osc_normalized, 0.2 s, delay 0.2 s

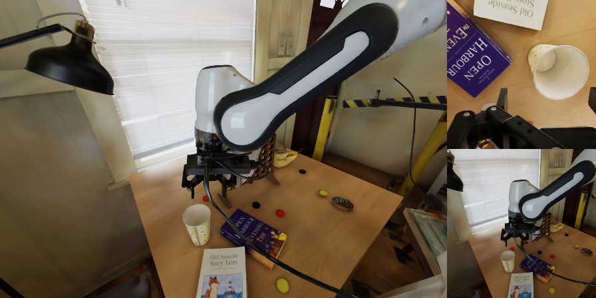R 693 124 178, 11 9 -99, 80 58 14, 87. Camera 469 432 532, 42 -78 -47, -89 -44 -5

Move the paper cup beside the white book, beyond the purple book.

done
